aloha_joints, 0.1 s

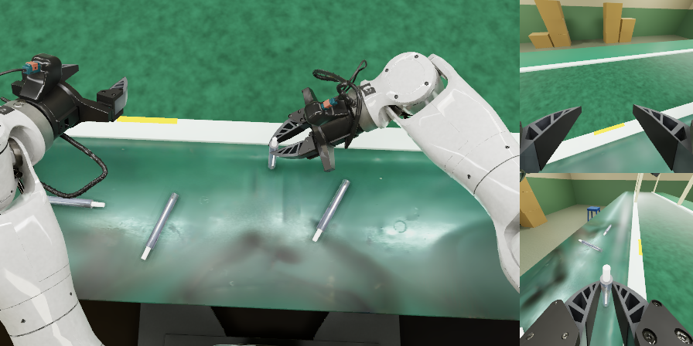R joints -44 -65 26 -55 23 -11 70, 414 16 94, -22 82 -53, 96 26 1, 15. L joints 91 -84 -117 -118 27 52 -63, 467 302 226, 78 -24 -57, -27 -96 3, 90. Camera 95 34 889, 32 1 -95, 4 -100 0
[1.591, -1.464, -2.048, -2.051, 0.472, 0.916, -1.107, 1.00, -0.776, -1.128, 0.450, -0.955, 0.395, -0.184, 1.217, 0.16]

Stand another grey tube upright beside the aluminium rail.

[1.591, -1.464, -2.048, -2.051, 0.472, 0.916, -1.107, 1.00, -0.782, -1.125, 0.449, -0.959, 0.393, -0.186, 1.212, 0.35]
